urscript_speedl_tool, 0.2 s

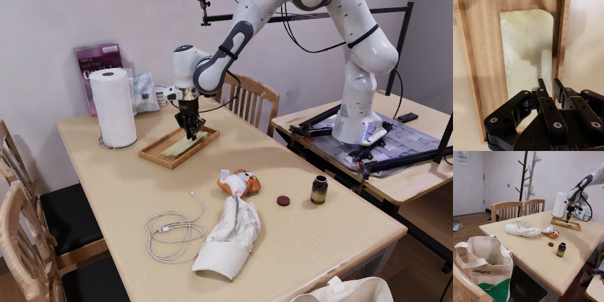R -141 640 1176, 2 100 2, 84 0 -54, 20. Camera 691, 0 52 86, 100 1 0

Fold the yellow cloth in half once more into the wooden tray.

speedl(in_tool([0.001, 0.002, -0.003, 0.00, 0.00, 0.00]), a=5)
rq_move(165)
